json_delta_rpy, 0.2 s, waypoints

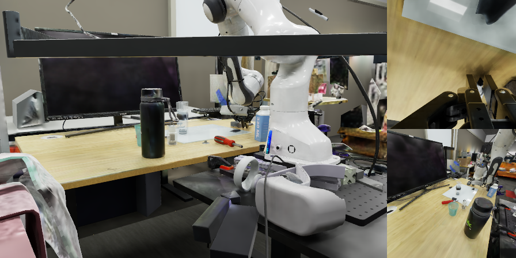R 522 -355 21, 20 -49 -85, 93 37 0, 14. Camera -585 776 286, 80 -58 -18, -59 -81 0

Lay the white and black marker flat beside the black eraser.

{"arm": {"position": {"x": -1.8, "y": 0.1, "z": 0.1}, "rotation": {"roll": 0.0, "pitch": 0.1, "yaw": -0.3}, "grip": 0.31}}
